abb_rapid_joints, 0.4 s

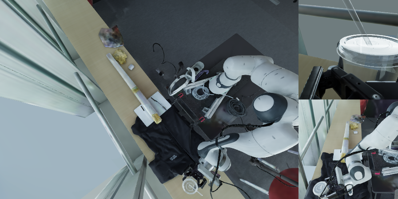R joints 55 52 -22 -99 -151 142 -1, 669 407 180, 92 27 -28, 29 -96 1, 83. Camera 700 -8 1102, -16 -23 -96, -82 57 0
MoveAbsJ [55.3,51.5,-21.6,-99.0,-151.1,141.7,-0.6], vmax, fine, tool0;
g_MoveTo 82.9;

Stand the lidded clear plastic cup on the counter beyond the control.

MoveAbsJ [53.8,61.3,-18.2,-83.6,-152.3,146.2,-2.0], vmax, fine, tool0;
g_MoveTo 82.7;
